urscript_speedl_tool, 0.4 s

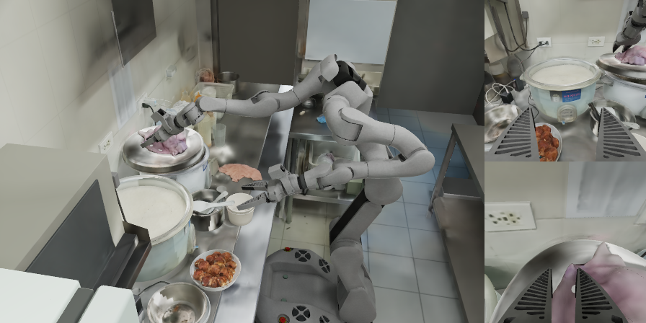R -453 1061 1712, -72 62 30, 35 -5 93, 45. L -1 1069 1310, -91 39 11, 13 3 99, 119. Camera 1402, 0 56 83, 100 0 0

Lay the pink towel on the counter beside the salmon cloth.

speedl(in_tool([-0.013, -0.005, 0.016, 0.01, 0.00, -0.01]), a=5) # right
rq_move(161) # right
speedl(in_tool([0.000, 0.000, 0.000, 0.00, 0.00, 0.00]), a=5) # left
rq_move(3) # left
